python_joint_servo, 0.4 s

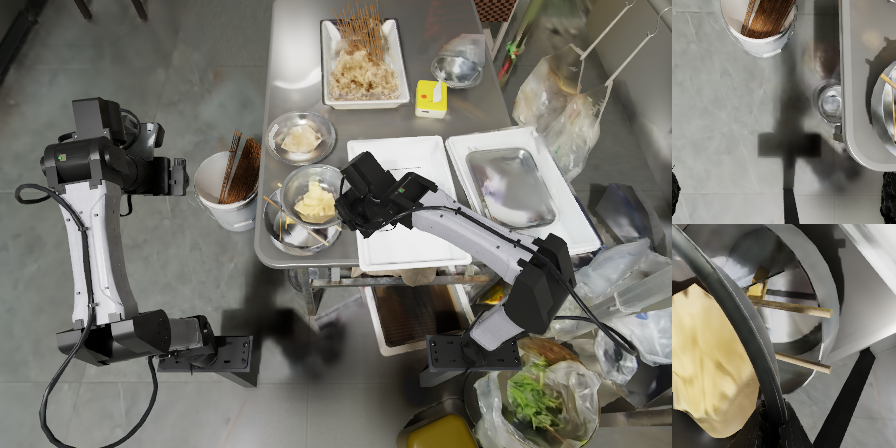R joints 47 90 78 -46 -3 91, 264 -9 176, 31 42 -85, -60 -60 -52, 6. L joints 11 76 99 -85 7 10, 272 348 307, 47 -2 -88, -1 -100 2, 94. Camera -164 10 952, 47 0 -88, 0 -100 0
right.servo_j([0.822, 1.574, 1.353, -0.796, -0.059, 1.596])
right.gripper.move(0.006)
left.servo_j([0.199, 1.334, 1.731, -1.479, 0.117, 0.168])
left.gripper.move(0.094)

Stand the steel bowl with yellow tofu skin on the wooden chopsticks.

right.servo_j([0.863, 1.662, 1.387, -0.703, -0.007, 1.605])
right.gripper.move(0.000)
